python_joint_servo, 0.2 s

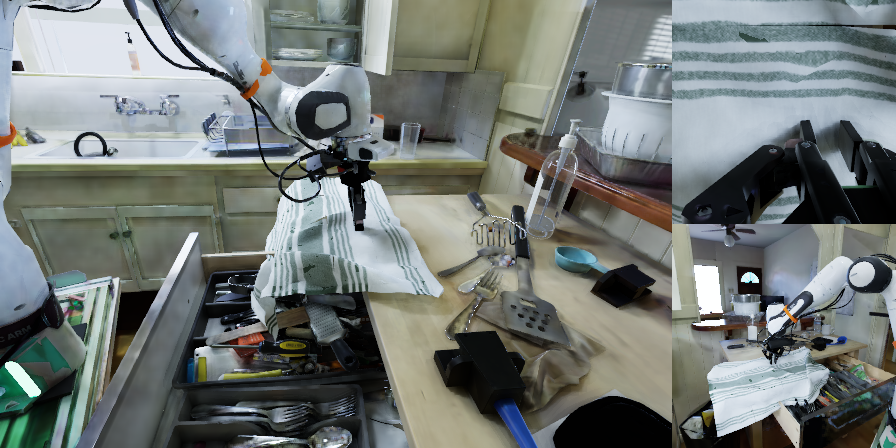R joints 7 19 -5 -112 -4 139 27, 644 15 14, 12 -6 -99, 38 92 -1, 25. Camera 271 -583 370, 41 79 -45, 89 -44 4
arm.servo_j([0.123, 0.335, -0.087, -1.963, -0.076, 2.429, 0.478])
arm.gripper.move(0.025)

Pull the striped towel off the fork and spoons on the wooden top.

arm.servo_j([0.134, 0.350, -0.082, -1.981, -0.076, 2.448, 0.492])
